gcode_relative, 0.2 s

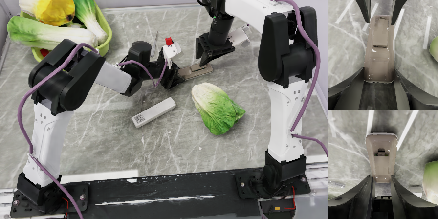R 419 -168 63, 2 1 -100, -97 -26 -3, 34. L 396 -88 23, 30 -91 -29, -95 -31 0, 49. Camera -130 9 715, 48 -4 -87, -8 -100 0

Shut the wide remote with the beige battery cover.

T1 G91 G1 X1.0 Y-0.3 Z-5.2 A-0.1 B0.5 C-0.2 S34.2
T2 G91 G1 X0.0 Y0.0 Z0.0 A0.0 B0.0 C0.0 S34.1
